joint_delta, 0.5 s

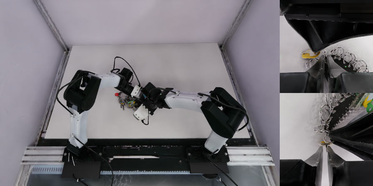R joints 48 101 57 -23 -2 -91, 280 -34 47, 24 33 -91, 58 70 41, 3. L joints -28 123 74 -32 68 91, 287 -6 43, -38 -85 -36, -87 46 -17, 2. Camera -115 -1 853, 49 3 -87, 0 -100 -3

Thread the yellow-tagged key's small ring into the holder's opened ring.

R502501498496501490497 L500500500500500500498
